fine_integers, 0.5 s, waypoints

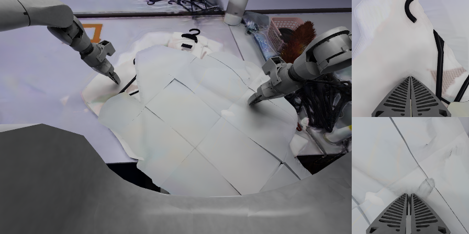R 281 -319 122, 26 6 -96, 20 -98 0, 7. L 454 351 77, 21 -12 -97, -48 -87 0, 0. Base. Head 0 59. Camera -112 26 653, 51 1 -86, 0 -100 -1
28067,-31903,12169,-30678,-3166,-4187,745,45362,35106,7701,29612,-7655,3622,0,0,0,0,0,10372

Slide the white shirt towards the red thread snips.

27894,-32010,12338,-30720,-3194,-4126,732,45366,35099,7685,29610,-7657,3617,0,0,0,7,0,10350
